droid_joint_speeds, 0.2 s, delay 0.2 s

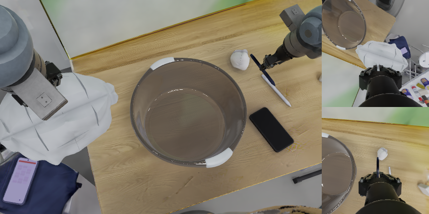R joints -90 -40 26 99 126 -34 0, 464 -442 164, 25 3 -97, 9 -100 -1, 11. L joints 82 54 -71 -106 -25 -18 68, 469 182 410, 32 3 -95, -39 92 -10, 10. Camera 119 63 948, 39 -16 -91, -37 -93 0

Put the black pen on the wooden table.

[-0.28, -0.07, -0.01, -0.09, 0.05, 0.25, -0.08, 1.00, 0.00, 0.00, 0.00, 0.00, 0.00, 0.00, 0.00, 1.00]
